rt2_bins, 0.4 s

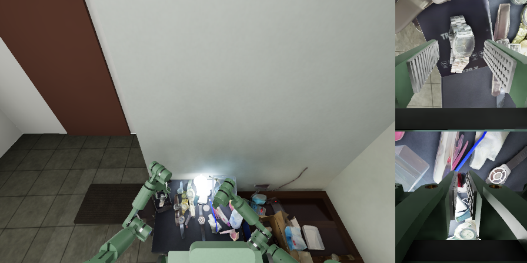R 427 -68 132, 9 11 -99, -75 66 0, 11. L 488 282 133, 0 0 -100, 10 -100 0, 54. Camera -54 68 1280, 71 -1 -71, 0 -100 2

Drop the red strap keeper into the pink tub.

0 141 102 125 122 133 108 230 128 128 128 128 128 128 90
